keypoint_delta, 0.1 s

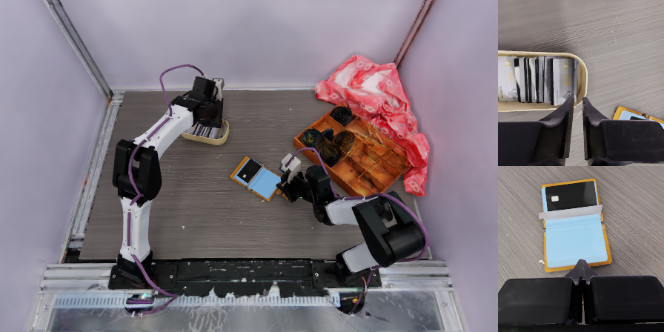R 86 929 446, -69 43 58, 65 2 76, 0. L -123 864 661, 25 78 57, 96 -14 -23, 13. Camera 966, -1 87 49, 100 2 0

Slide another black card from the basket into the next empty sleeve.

R509502501495493498494492499 L502496512496497505504495503
